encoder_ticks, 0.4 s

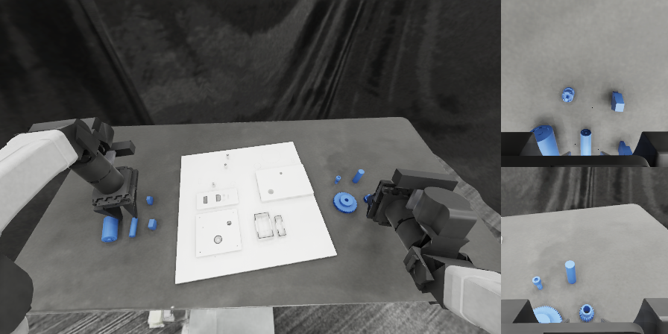R joints -13 90 33 32 1 0, 395 -341 55, 88 -21 -42, -23 -97 0, 36. L joints 7 129 112 -69 0 0, 406 298 47, 5 1 -100, 11 -99 0, 34. Camera 157 -11 544, 61 -2 -79, -6 -100 -2
1904,3069,2419,2417,2057,2052,36,2122,3519,3317,1262,2047,2050,34

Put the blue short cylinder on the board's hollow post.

1904,3069,2419,2417,2057,2052,36,2125,3400,3334,1209,2043,2046,34
